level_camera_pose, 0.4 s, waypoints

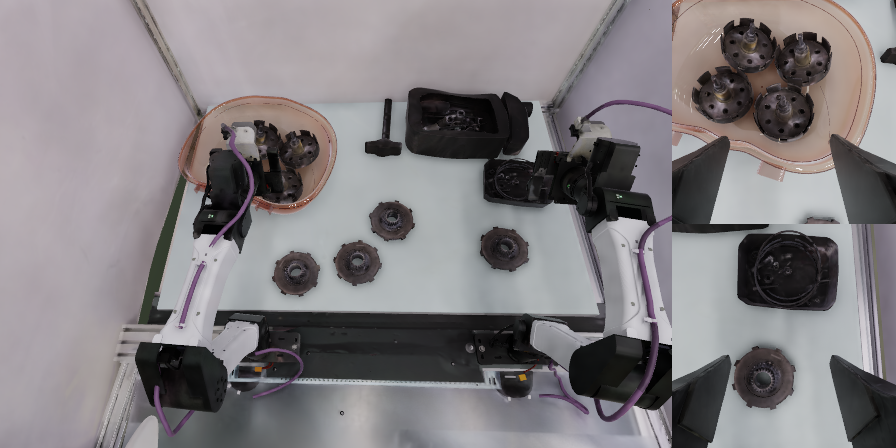R 428 721 458, 8 64 76, 99 0 -11, 85. L -219 697 509, 2 39 92, 100 0 -2, 85. Camera 950, -5 88 46, 100 6 0
R607680365508564576599500489085 L445674377502539592600500498085

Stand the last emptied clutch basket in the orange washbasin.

R607680365508564576599500489086 L445672379502534594600500498086
